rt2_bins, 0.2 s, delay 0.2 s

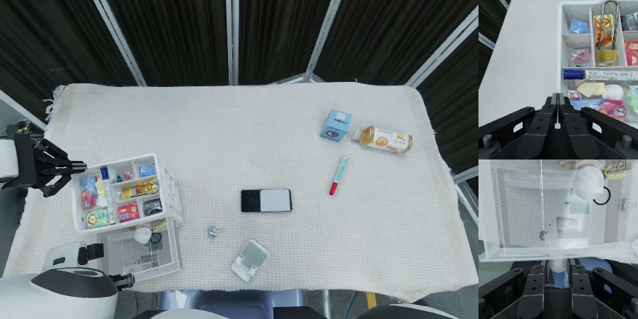R 203 227 178, 6 -15 -99, 20 -97 16, 22. L 457 336 263, 32 -43 -85, -95 -21 -25, 1. Camera 243 -39 851, 36 -1 -93, -2 -100 1

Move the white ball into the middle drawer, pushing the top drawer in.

0 144 132 128 132 124 128 254 128 128 128 128 128 128 255
